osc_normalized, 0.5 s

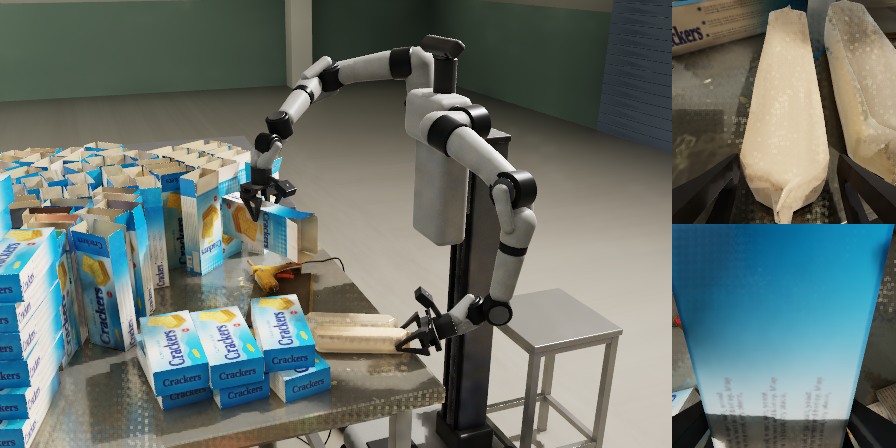R 478 -67 237, 0 0 -100, 87 49 0, 56. L 256 337 25, 86 -35 -36, -38 -93 0, 62. Camera 919 1697 871, -32 -88 -34, -94 35 0

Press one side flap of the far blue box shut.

[0.000, 0.000, 0.000, 0.000, 0.000, 0.000, -0.11, -0.014, -0.051, 0.397, 0.021, 0.229, -0.134, -0.38]
